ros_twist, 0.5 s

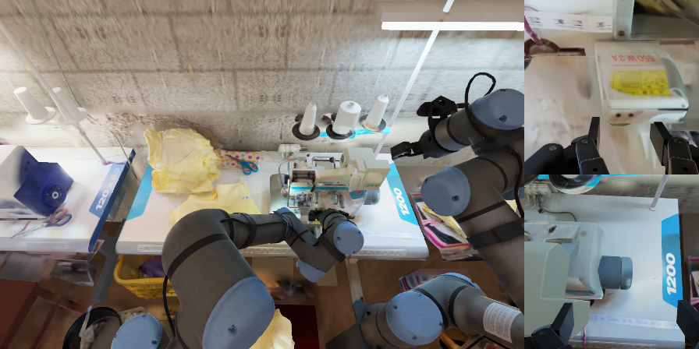R 378 -411 1163, 46 -1 -89, -2 -100 1, 87. L 382 -215 872, 69 -6 -72, 8 100 0, 46. Camera -110 47 1725, 63 -4 -78, -7 -100 0

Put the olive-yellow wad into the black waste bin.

right_twist: {linear: {x: 0.000, y: 0.000, z: 0.000}, angular: {x: 0.00, y: 0.00, z: 0.00}}
right_gripper: {position: 0.087}
left_twist: {linear: {x: 0.015, y: -0.002, z: -0.033}, angular: {x: 0.01, y: 0.16, z: 0.00}}
left_gripper: {position: 0.046}
